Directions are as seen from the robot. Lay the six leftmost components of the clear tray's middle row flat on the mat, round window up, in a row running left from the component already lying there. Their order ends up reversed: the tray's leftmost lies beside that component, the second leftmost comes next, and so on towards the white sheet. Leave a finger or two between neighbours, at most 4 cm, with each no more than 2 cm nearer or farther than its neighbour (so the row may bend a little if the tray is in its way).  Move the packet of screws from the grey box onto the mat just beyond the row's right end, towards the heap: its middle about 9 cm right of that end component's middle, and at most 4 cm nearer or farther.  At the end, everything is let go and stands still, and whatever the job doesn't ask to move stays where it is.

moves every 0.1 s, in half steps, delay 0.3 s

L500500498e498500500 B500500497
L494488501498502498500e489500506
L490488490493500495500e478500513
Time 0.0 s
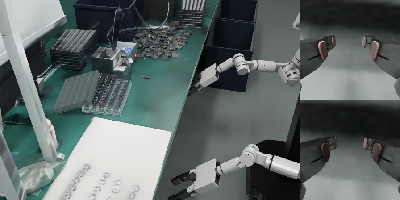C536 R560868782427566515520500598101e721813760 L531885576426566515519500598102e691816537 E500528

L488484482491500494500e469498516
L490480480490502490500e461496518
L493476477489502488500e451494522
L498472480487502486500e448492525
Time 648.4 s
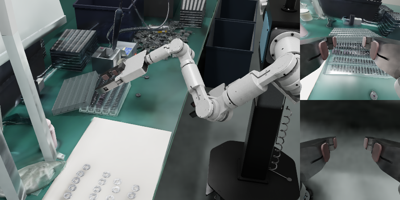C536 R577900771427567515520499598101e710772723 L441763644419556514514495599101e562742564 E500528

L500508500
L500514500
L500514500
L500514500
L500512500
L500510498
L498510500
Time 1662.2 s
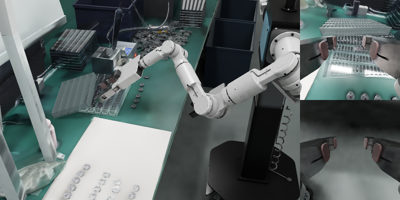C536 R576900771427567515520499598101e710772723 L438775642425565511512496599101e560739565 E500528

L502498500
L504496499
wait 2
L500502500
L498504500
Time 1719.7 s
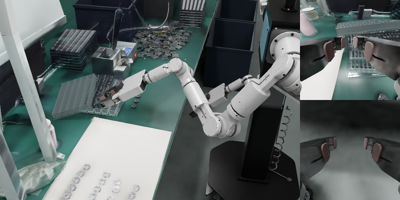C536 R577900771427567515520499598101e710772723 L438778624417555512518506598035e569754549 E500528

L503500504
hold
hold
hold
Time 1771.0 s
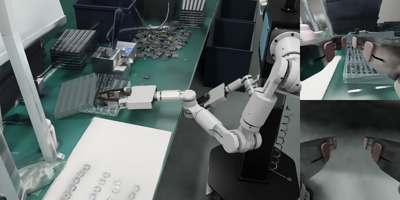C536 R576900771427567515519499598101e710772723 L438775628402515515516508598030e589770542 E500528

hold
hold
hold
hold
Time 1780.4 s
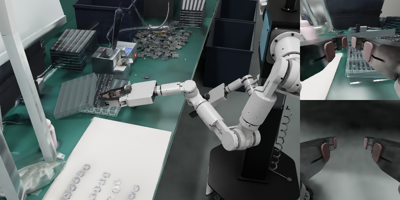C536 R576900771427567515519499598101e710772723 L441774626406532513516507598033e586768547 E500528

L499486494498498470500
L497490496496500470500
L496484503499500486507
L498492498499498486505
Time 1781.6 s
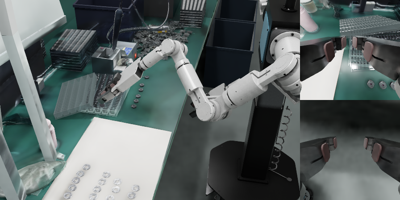C536 R576900771427567515520499598101e710772723 L441771623428569509516504599035e562743561 E500528

L498502498500500498500
L500504498500500498506
L500502498500500500505
L500504500
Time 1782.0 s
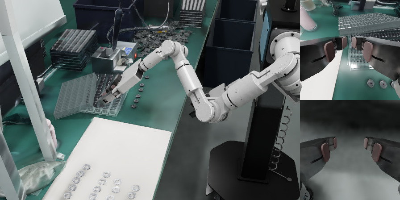C536 R576900771427567515520499598101e710772723 L442774624429570509517504599034e561742559 E500528

hold
Le493492493
Le493492493
hold
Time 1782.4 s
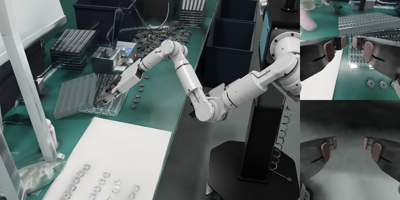C536 R576900771427567515520499598101e710772723 L442773624429570509517504599030e561742559 E500528

hold
hold
hold
hold
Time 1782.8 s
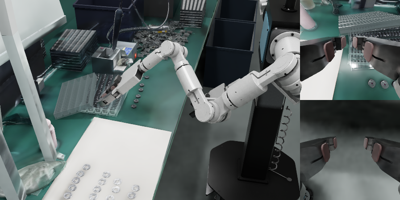C536 R576900771427567515520499598101e710772723 L442775624430571509517504599035e560742558 E500528

hold
hold
L500500500500500500506
hold
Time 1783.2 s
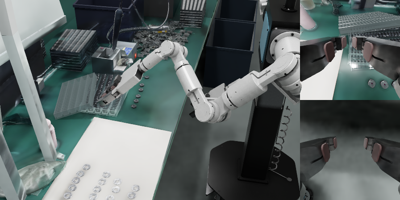C536 R576900771427567515520499598101e710772723 L442774624430570509517504599030e560742558 E500528

hold
hold
hold
hold
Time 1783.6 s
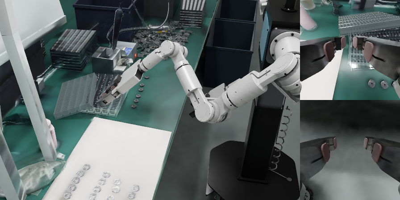C536 R576900771427567515520499598101e710772723 L442774624429570509517504599032e560742558 E500528

L500500500500500500505
hold
hold
L498500500
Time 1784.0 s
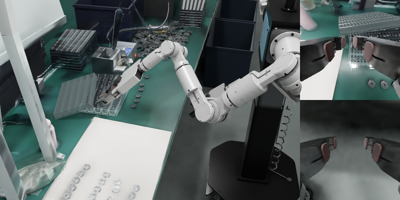C536 R576900771427567515520499598101e710772723 L442774624429570509517504599035e560742558 E500528

L496502503
L495502505500500500507
L495502503500500500506
L498504502
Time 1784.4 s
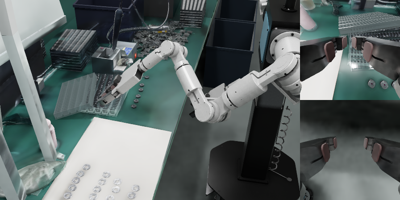C536 R576900771427567515520499598101e710772723 L441774624429570509517504599031e560742558 E500528

L500504500
L500506500e494494491
L500506500500500498506e494494491
L500504498
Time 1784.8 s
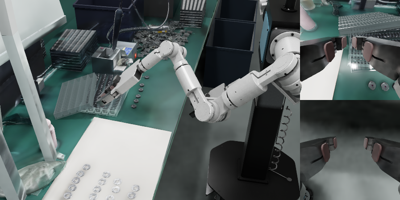C536 R576900771427567515520499598101e710772723 L441775624429570509516504599028e560741558 E500528

L500504500
L500506500
L500504500
L500504500500500500505
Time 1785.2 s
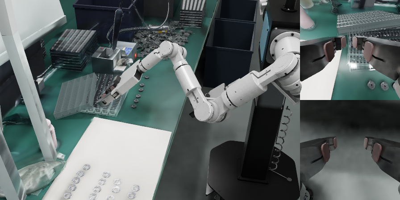C536 R576900771427567515520499598101e710772723 L441776625430571509517504599029e559741558 E500528

L500506500
L500506500
hold
hold
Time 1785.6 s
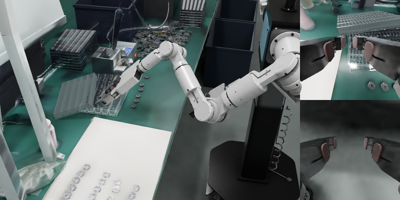C536 R576900771427567515520499598101e710772723 L441776625430571509517504598035e559741558 E500528

hold
L500500500500500500506
hold
hold
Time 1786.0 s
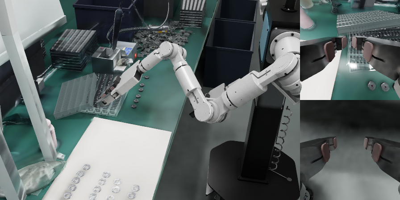C536 R576900771427567515520499598101e710772723 L441777625430571509517504598035e560741557 E500528

hold
hold
hold
L500500500500500500505
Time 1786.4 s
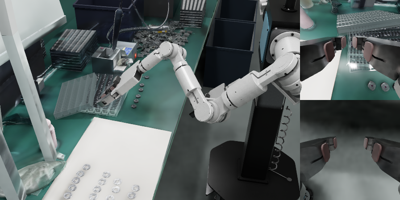C536 R576900771427567515520499598101e710772723 L441777625430571509517504598029e560741557 E500528

hold
hold
hold
hold
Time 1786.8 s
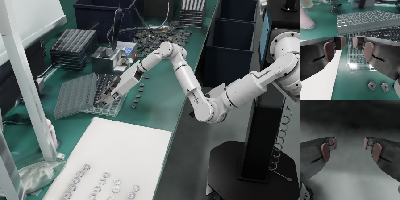C536 R576900771427567515520499598101e710772723 L441777625430571509517504598035e560741557 E500528

hold
hold
hold
hold
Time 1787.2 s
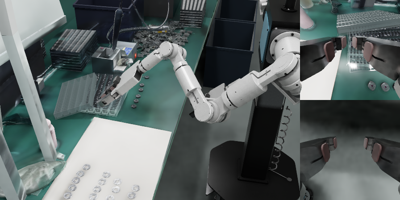C536 R576900771427567515520499598101e710772723 L441777625430571509517504598029e560741557 E500528

hold
hold
hold
hold
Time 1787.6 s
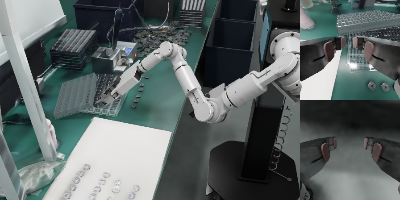C536 R576900771427567515520499598101e710772723 L441777625430571509517504598032e560741557 E500528

hold
hold
hold
hold
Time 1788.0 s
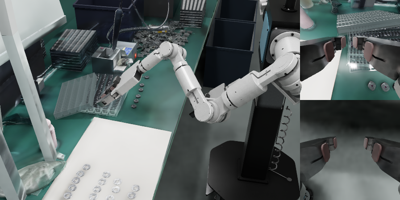C536 R576900771427567515520499598101e710772723 L441777625430571509517504598036e560741557 E500528

hold
hold
hold
hold
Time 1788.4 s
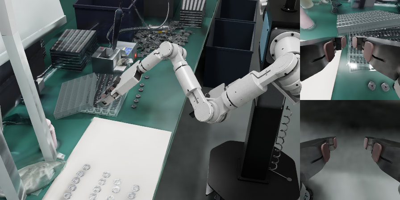C536 R576900771427567515520499598101e710772723 L441777625430571509517504598030e560741557 E500528

hold
hold
hold
L500502498
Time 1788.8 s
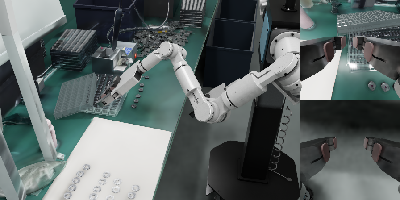C536 R576900771427567515520499598101e710772723 L441777625430571509517504598035e560741557 E500528

L501502496
L503502495
L501500496
L499502496
L500504500
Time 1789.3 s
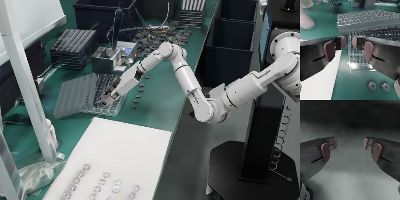C536 R576900771427567515520499598101e710772723 L441778624430571509517504599031e560741557 E500528

L500506500
L500506500
L500506500
L500504498
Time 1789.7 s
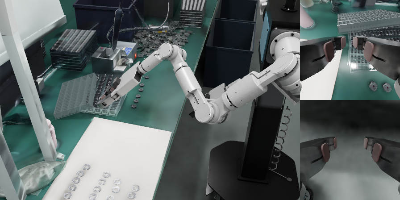C536 R576900771427567515520499598101e710772723 L441778624430571509516504599035e560742557 E500528

L500504498
L500506500
L500504500
hold
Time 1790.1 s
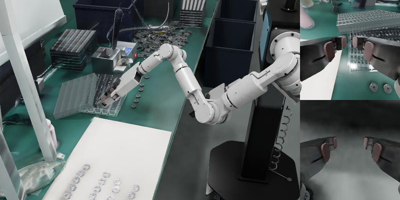C536 R577900771427567515520499598101e710772723 L440778624429570509516503599034e560742557 E500528

hold
hold
hold
L500496500
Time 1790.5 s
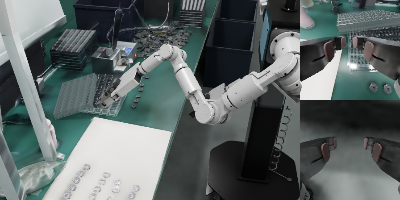C536 R577900771427567515520499598101e710772723 L440778624429570509516503599033e560742557 E500528

L502492502
L500488502
L500488500
L500488500
L500486500
L502490498
L503492495
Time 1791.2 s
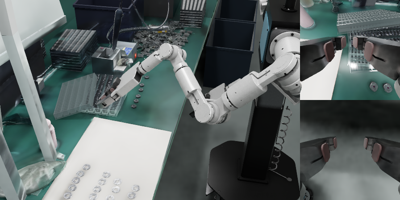C536 R577900771427567516520499598101e710772723 L441778624430571509516504599034e560742557 E500528

L503496495
L502500498
hold
L500502498
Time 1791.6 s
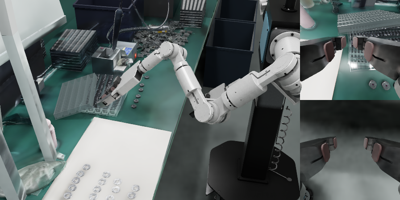C536 R577900771427567516520499598101e710772723 L442776624430571509517504599034e560742557 E500528

L500504500
L500504500
L500502500
hold
hold
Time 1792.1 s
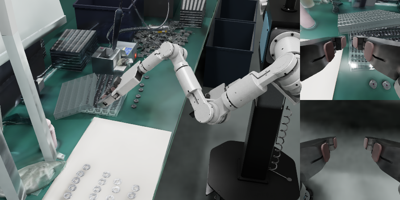C536 R577900771427567516520499598101e710772723 L442777623430571509517504599034e560742556 E500528

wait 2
L499500496
L499500494
L499500496
L500500498
L500504500
L500504500
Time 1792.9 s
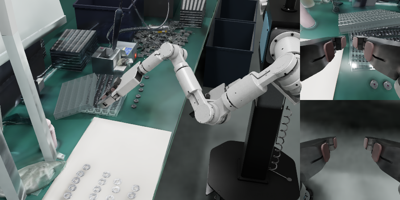C536 R577900771427567516520499598101e710772723 L442777622430571509516504599033e560742556 E500528

L500504500
L500504500
L500506500
L500504500
L500504500
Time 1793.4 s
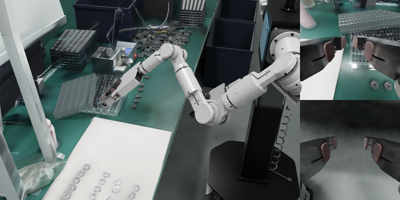C536 R577900771427567516520499598101e710772723 L441777622430570509516504599033e560743556 E500528

L498506500
L500506500
hold
L500504500
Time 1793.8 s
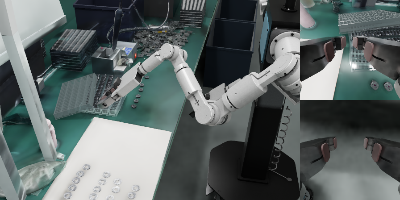C536 R577900771427567515520499598101e710772723 L441778623429570509517504599033e560743555 E500528

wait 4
L498500500
L498498500
L498496498
L498496500
L498494500
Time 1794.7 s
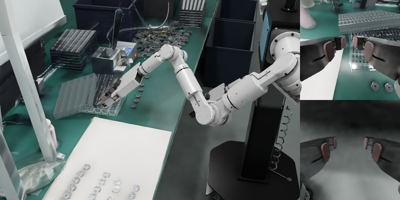C536 R576900771427567515520499598101e710772723 L441778623429570509516503599033e561743555 E500528

L498494500
L498496500
L498496500
hold
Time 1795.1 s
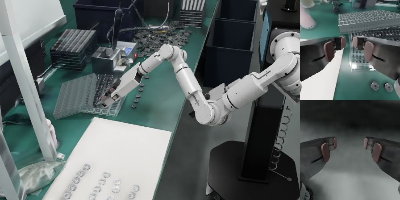C536 R576900771427567515520499598101e710772723 L441778622430570509517504599033e560742555 E500528

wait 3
L498498500
L496498503
L496496503
L496496503
L496496501
L496496501
L496496503
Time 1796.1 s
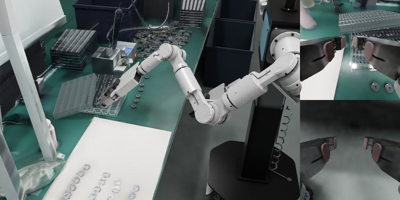C536 R576900771427567515520499598101e710772723 L440777622430571509516504599033e560742556 E500528

L496496503
hold
hold
hold
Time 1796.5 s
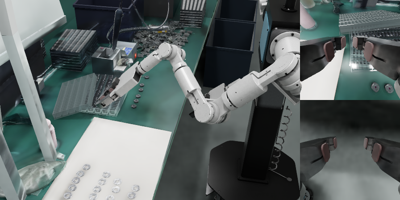C536 R576900771427567515520499598101e710772723 L439777622430571509516504599033e559741556 E500528

hold
L498500500
L496498501
L496496501
L496496503
L496498503
L496498501
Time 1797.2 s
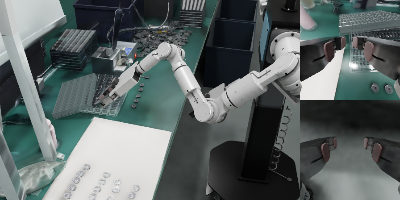C536 R576900771427567515520499598101e710772723 L439776622430571509516504599033e559740556 E500528

hold
hold
hold
hold
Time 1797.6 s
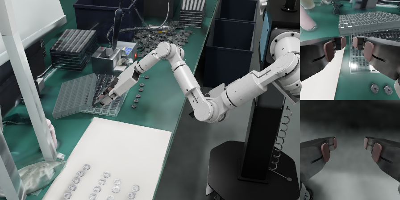C536 R576900771427567515520499598101e710772723 L438776623430571509516504599033e559740557 E500528

hold
L500496500
L500492500
L500492500
L500492500
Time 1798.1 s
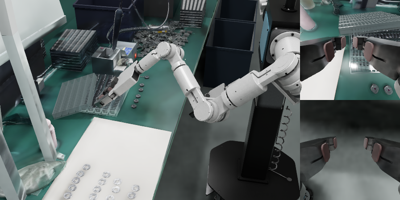C536 R576900771427567515520499598101e710772723 L438775623430571509516504599033e559740557 E500528

L501492506
L502492510
L502494510
L501498506
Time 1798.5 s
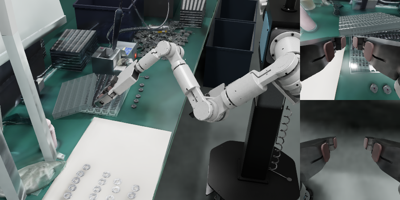C536 R576900771427567515520499598101e710772723 L438774623430571509516504599033e558739557 E500528

L501500506
L501500506
L501500504
L501500504e494494491
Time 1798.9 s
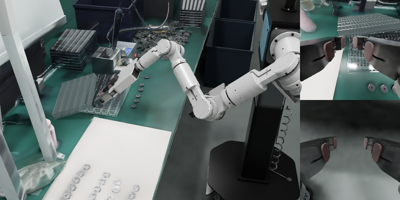C536 R576900771427567515520499598101e710772723 L439774625430571509517504599033e558738558 E500528

L501500504e494494491
L500500502
L503500504
L503500505
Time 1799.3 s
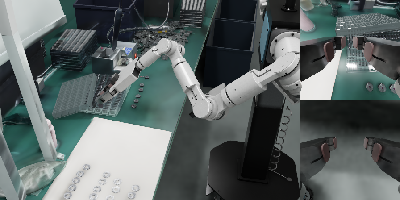C536 R576900771427567515520499598101e710772723 L439774626430571509517504599033e558738558 E500528

L501500506
hold
hold
hold
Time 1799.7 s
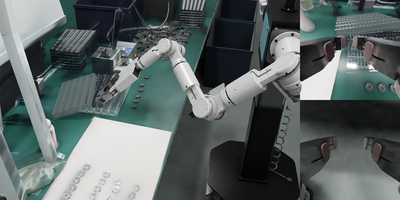C536 R576900771427567515520499598101e710772723 L439774627430571509517504599033e557737558 E500528

hold
L500494510503498505540
L498486519506498509540
L500488522506498509513
L500488522506498511500
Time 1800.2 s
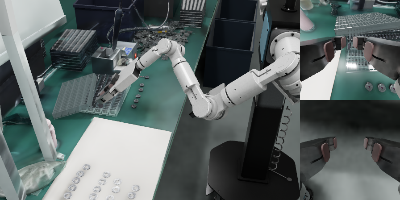C536 R576900771427567515520499598101e710772723 L438772626428569508515504599061e558738559 E500528

L502490522506498509500
L503498518505498505527
L505500515503498505527e503506495
L507502513503498505507e503506495
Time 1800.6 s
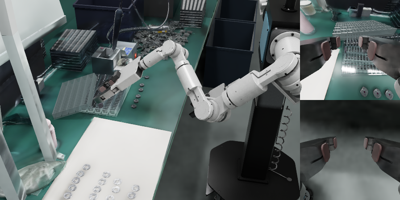C536 R576900771427567515520499598101e710772723 L438770632423563510513500599083e560741559 E500528

L505502515
L504502511501500504500
L504500509
L504504509502498502500
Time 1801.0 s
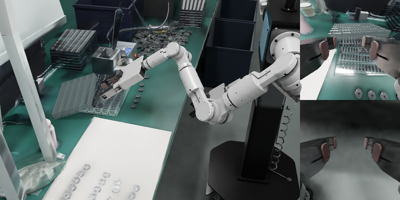C536 R576900771427567515520499598101e710772723 L439770635421561511512498599099e561743559 E500528

L502502510503498504500
L504502507
L504502507
L501500506502500502500
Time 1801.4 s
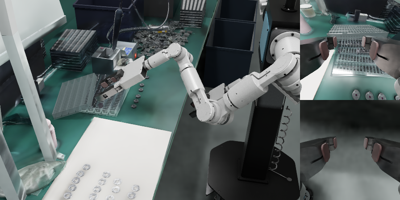C536 R576900771427567515520499598101e710772723 L440769637419558511512497599100e562744560 E500528

L501500506e511512506
L503504504500498502500e510510508
L503504504500500502505
L502504502
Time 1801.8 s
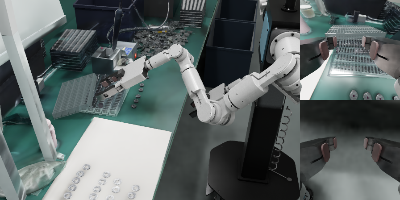C536 R576900771427567515520499598101e710772723 L440770638419557512511496599099e564745561 E500528

L500506502
L500506502
L500506500
L500506500
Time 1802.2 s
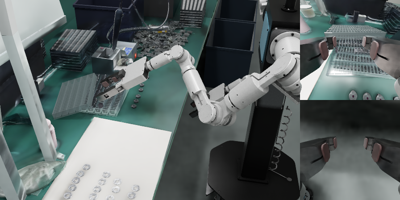C536 R576900771427567515520499598101e710772723 L441770639418556512512496599101e565747561 E500528

L500506502
L500506502
L502504502
hold
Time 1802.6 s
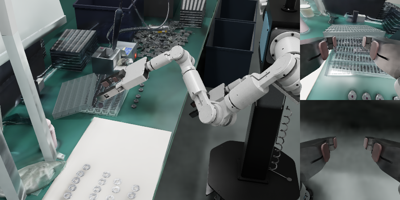C536 R576900771427567515520499598101e710772723 L441771640418556512512496599101e565747561 E500528

hold
hold
hold
L498504498
